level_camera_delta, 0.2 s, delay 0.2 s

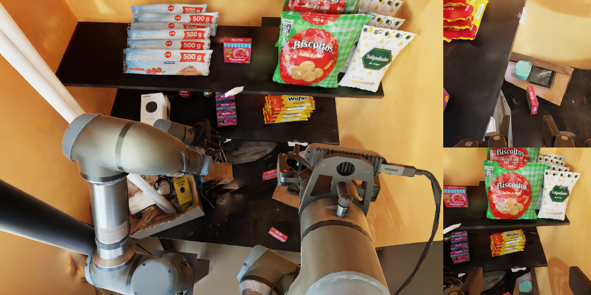R 162 438 177, 24 58 78, 97 -11 -22, 88. L -45 1031 461, 75 65 6, 8 0 -100, 36. Camera 1462, -5 92 40, 100 5 0

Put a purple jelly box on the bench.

L450441590500502497499
